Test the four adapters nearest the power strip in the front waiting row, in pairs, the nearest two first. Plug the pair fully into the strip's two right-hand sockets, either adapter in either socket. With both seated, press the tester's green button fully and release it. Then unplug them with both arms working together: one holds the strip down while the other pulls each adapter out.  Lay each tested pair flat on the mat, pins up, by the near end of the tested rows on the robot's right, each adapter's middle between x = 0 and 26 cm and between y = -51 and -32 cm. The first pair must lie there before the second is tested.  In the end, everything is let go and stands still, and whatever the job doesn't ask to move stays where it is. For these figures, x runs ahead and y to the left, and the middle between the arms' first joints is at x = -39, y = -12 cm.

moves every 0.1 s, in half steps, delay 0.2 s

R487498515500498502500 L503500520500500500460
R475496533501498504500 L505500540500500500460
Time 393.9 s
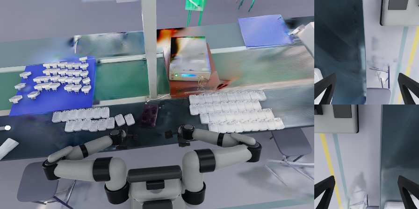C557 R532782363499600497492502600089e591695317 L440781360498600503507503400089e392694302

R453490560504496509500 L509500574498500499462
R435488575503494512500 L514500593498502499483
R422486588503492514500e458524565 L519498615
R414488590501490514500e450526567 L524498620e543526578
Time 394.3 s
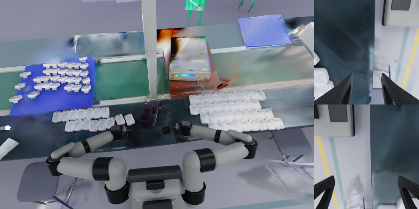C557 R524780374495600500490499599089e587698324 L440781373498600502509502400037e394697309

R410480599506490515500 L521504626500504498500e552530580
R409478601506490515500 L521504626
R417484591505490513500 L519518615498504499500
R421488584503490514500 L517532601
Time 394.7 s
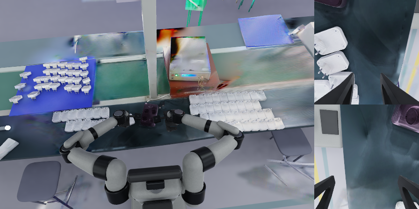C557 R507777393484599501484496599089e578704336 L441781398499600502509502400037e403703323

R434488571503492512500 L514540579
R446494558502494510500 L511546557
R463500535501496506500 L510544526
R475500526501498504500 L509536512
